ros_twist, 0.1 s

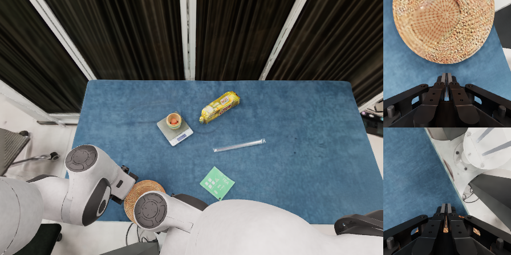R 206 55 40, 2 -1 -100, -88 47 -2, 1. L 296 230 36, -4 3 -100, -87 48 5, 1. Camera 174 -29 843, 40 1 -92, 0 -100 -1

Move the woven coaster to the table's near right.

right_twist: {linear: {x: 0.000, y: -0.002, z: -0.019}, angular: {x: 0.00, y: 0.00, z: 0.00}}
right_gripper: {position: 0.000}
left_twist: {linear: {x: 0.001, y: 0.002, z: -0.019}, angular: {x: 0.00, y: 0.00, z: 0.00}}
left_gripper: {position: 0.000}
